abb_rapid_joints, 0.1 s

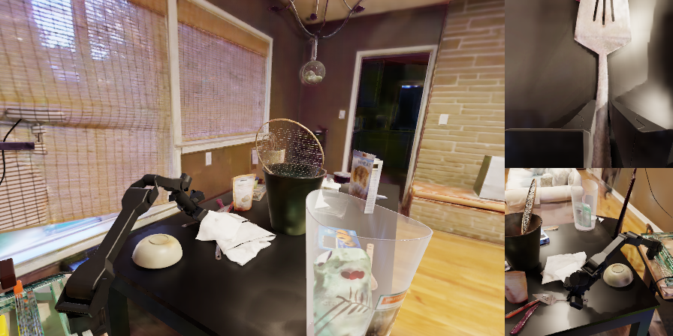R joints 37 150 128 -38 23 33, 530 315 14, 61 -3 -79, -5 -100 0, 10. Camera -82 -591 516, 71 67 -23, 69 -72 3
MoveAbsJ [37.0,149.8,128.0,-37.7,23.0,33.4], vmax, fine, tool0;
g_MoveTo 10.1;

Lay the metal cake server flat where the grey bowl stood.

MoveAbsJ [37.5,146.8,127.7,-41.0,23.1,34.1], vmax, fine, tool0;
g_MoveTo 0.0;
